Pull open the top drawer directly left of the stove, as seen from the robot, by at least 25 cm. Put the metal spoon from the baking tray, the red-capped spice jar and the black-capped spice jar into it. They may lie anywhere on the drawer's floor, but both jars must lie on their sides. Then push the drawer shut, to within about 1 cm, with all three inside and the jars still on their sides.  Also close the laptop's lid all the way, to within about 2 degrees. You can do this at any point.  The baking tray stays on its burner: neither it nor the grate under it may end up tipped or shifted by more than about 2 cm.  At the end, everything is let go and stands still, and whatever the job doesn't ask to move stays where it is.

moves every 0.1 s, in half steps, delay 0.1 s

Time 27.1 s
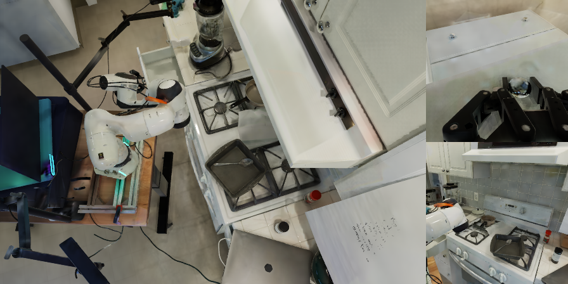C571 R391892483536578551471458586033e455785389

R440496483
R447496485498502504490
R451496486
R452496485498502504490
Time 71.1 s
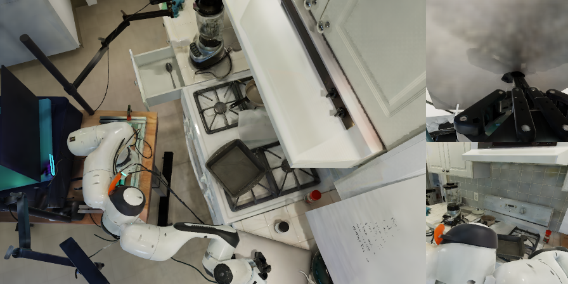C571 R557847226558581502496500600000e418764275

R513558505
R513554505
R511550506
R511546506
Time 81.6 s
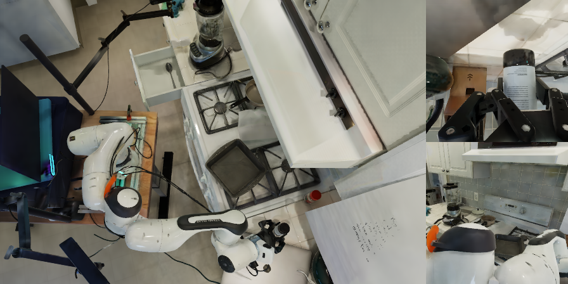C571 R571831265570561537452501588045e418762276

R425404517472504557490
R432436548475506555490
R442458569476508550490
R452474574479508542490
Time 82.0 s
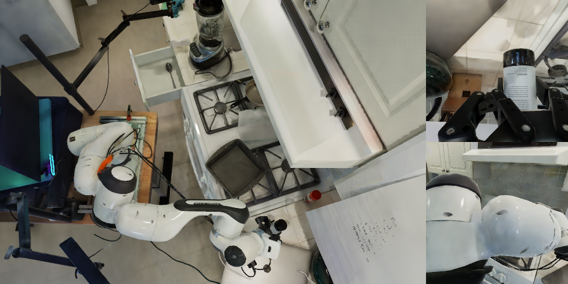C571 R561817267552580529453499588045e417739285

R456486578481508538490e514416581
R457492582481508535490
R460494583482508534490
R461490590482506534490
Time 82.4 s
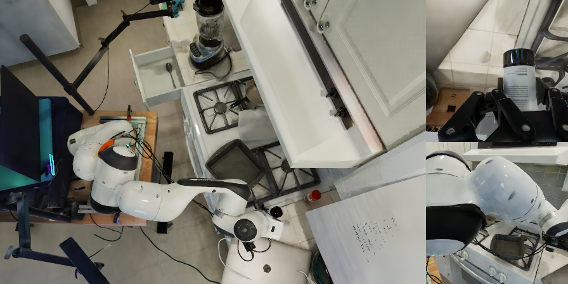C571 R555817279537591521455498589045e420727296

R461490592482506534490
R464490590482506531490
R464492590482506531490
R465492591481506532490
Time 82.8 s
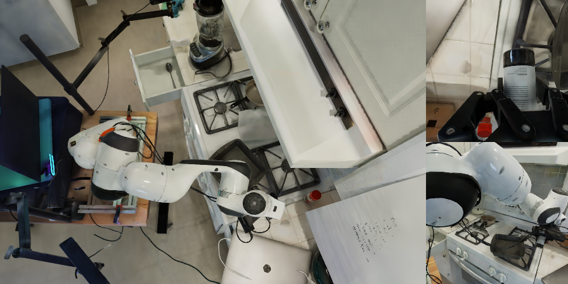C571 R550817292523596514457497590045e422720306

R465492588482506531490
R468492591482504531490
R468492591482504531490
R471494588481504529490e529492553
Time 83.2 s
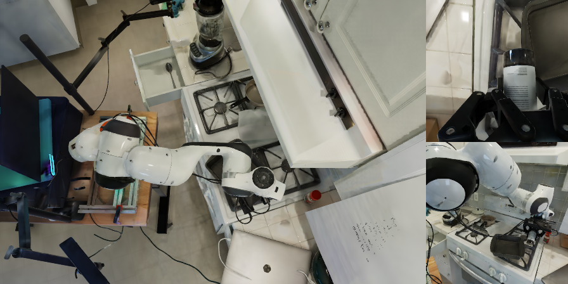C571 R544817306508599507460497591045e425717314

R474494589482506528490e529496550
R475492590481504526490
R478490587482504525490
R478490587485504519490
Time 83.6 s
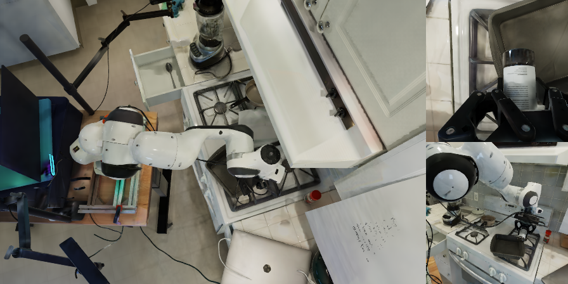C571 R539818319493600500462497592045e428715321

R480490589490504512490
R481492584491502508490
R475494587493502507490
R470494595494502506490
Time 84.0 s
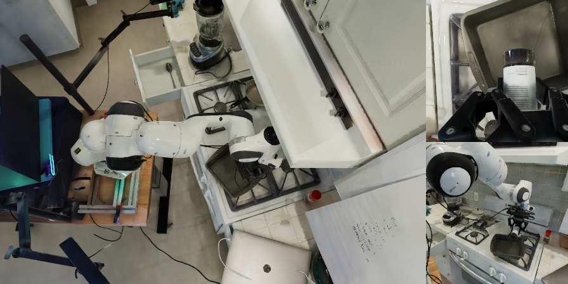C571 R536818331487599497463498593045e429715326

R467494598494502506490
R465494605496502504490
R464492607497502506490
R465492605
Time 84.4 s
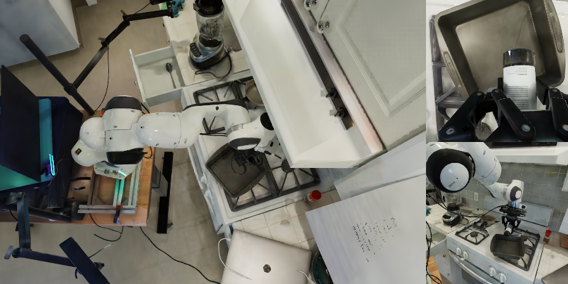C571 R531819344485599495464499593045e429713330

R465492605e492486535
R464492607497502503490e494488537
R467492604497504503490
R467494604
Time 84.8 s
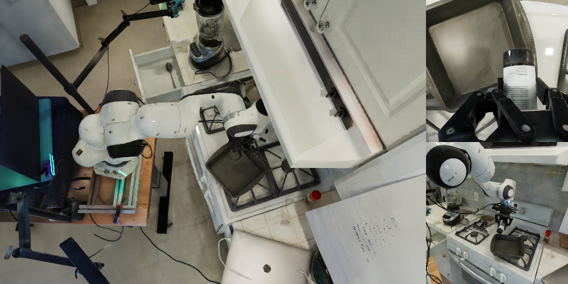C571 R526819357483598495465498594045e428711335

R467496604497502503490
R465496602
R464498604497502503490
R461498607
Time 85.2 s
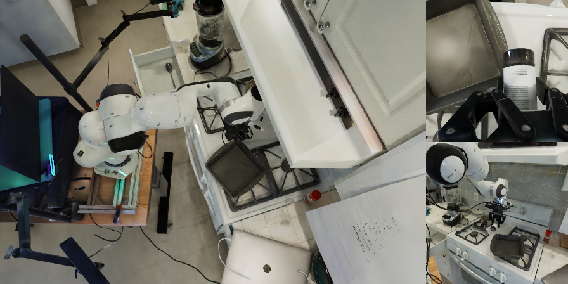C571 R522819370482598494466499594045e427710339

R461498604
R458498604497502503490
R455498604
R457498602e498498530
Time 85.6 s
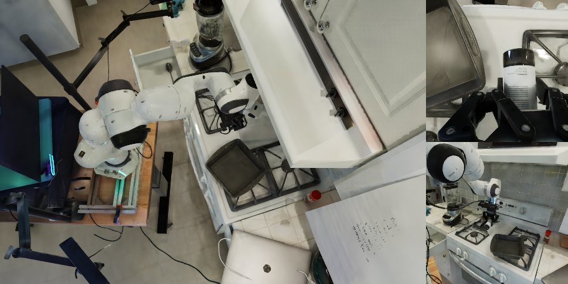C571 R516821383480598494467499594045e427710342

R452498601499502501490
R451500602
R453500595499502501490
R451502596
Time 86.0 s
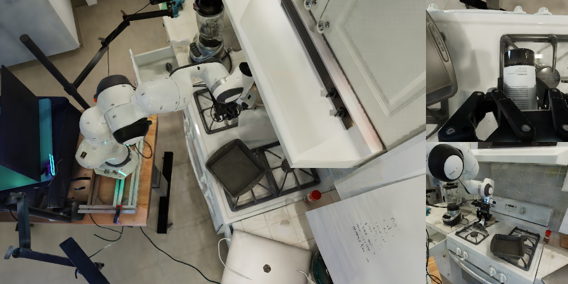C571 R509822396478597493468499595045e426709346

R448504596499502501490
R448506596
R445506599
R443508599503502500490
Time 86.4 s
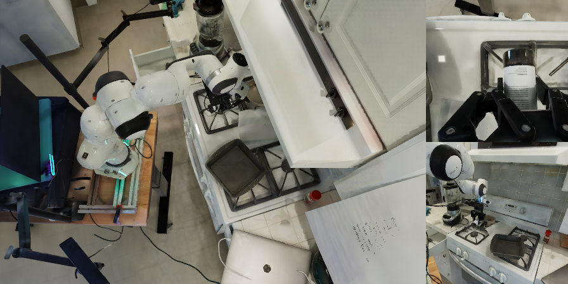C571 R501823407477597492469500595045e426709350

R444508598
R440510596506500503490
R437512596506500503490
R437512596508500503490e504504521
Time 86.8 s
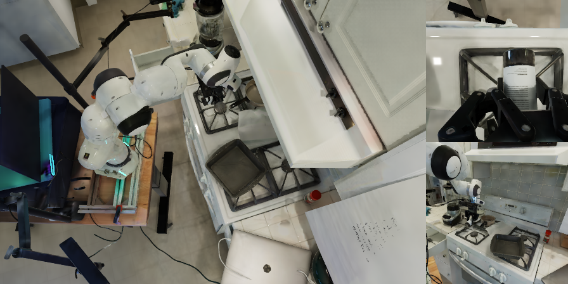C571 R493825418475597493470499595045e426709353

R434514596508500503490e504504521
R431514596508498503490
R433514589506498503490
R430514586506500503490
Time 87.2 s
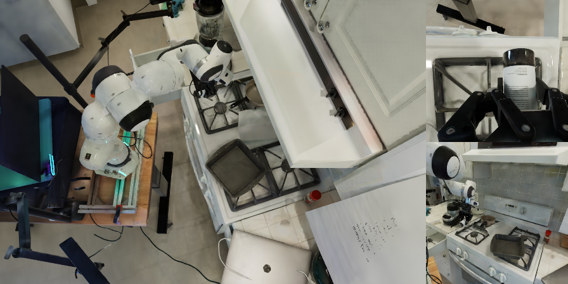C571 R484828429473596496469495595045e425709356

R427514589507500502490
R426514587508500503490
R422516589508498503490
R417518587507498504490
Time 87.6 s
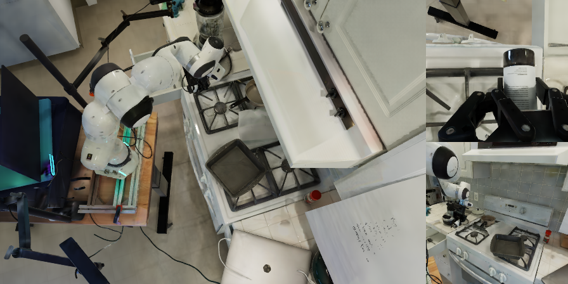C571 R474831437472596498470493595045e425709358

R417518587507498504490
R415518587508500506490
R412518587508500506490
R413516586508500506490
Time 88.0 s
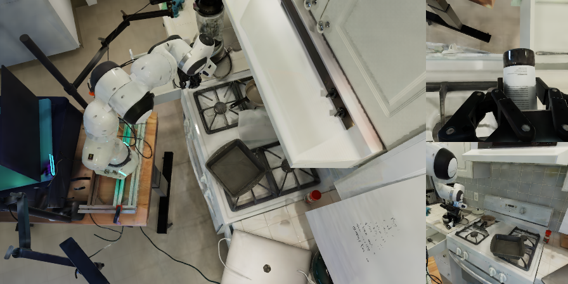C571 R464835446471596500469491595045e425709361

R410516586508500506490
R408516586511498506490
R408516583511498506490
R406516581510498507490e515516524
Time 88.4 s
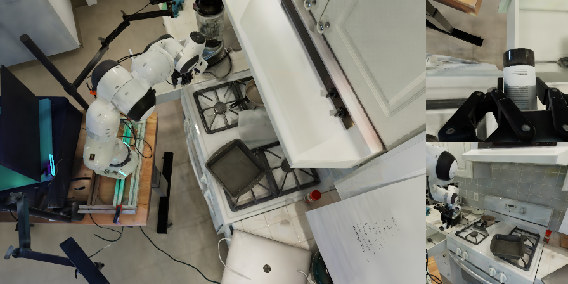C571 R453839454470595502469488594045e426710363

R405516583510500507490e516518529
R406514581508500506490
R406516581508500506490
R405518580508500506490
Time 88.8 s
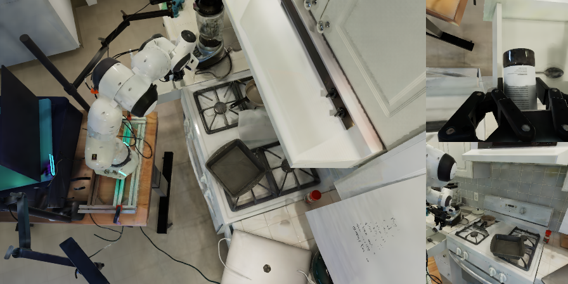C571 R441842461468595505470484594045e426712367

R409518579507500507490
R406518579507500507490
R405518580508498509490
R406518579510498507490
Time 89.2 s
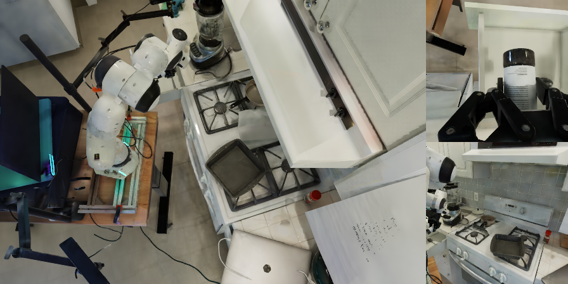C571 R430846469466594508470482594045e427714371

R406518579508498506490
R412518573508498506490
R421514568506498506490
R431512563506498506490
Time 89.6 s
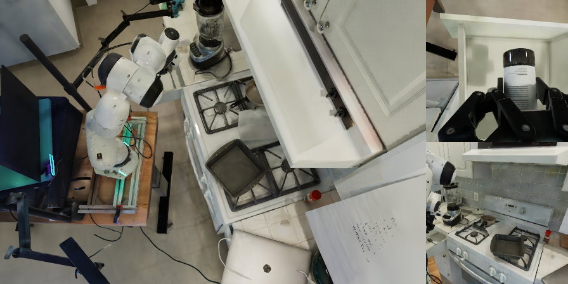C571 R419849476464593510470478593045e429716376

R446506554504498504490
R454502553506498503490
R458500551506498503490
R459498550506498503490
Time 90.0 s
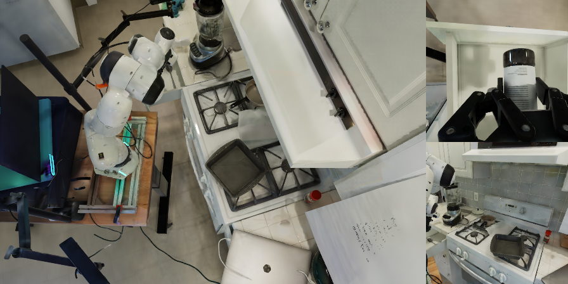C571 R413852479463592511471477593045e429718380

R459498547
R459498547
R459498547
R459498547
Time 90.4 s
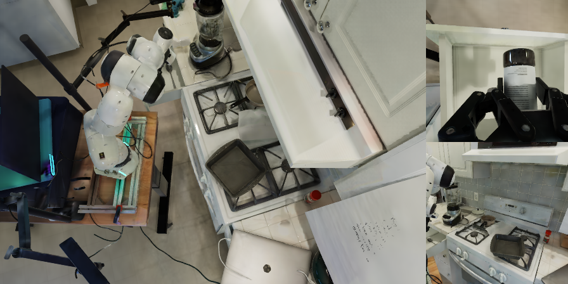C571 R411853481463592512471476593045e429719381

R462496544
R467494540
R471492536
R475492535
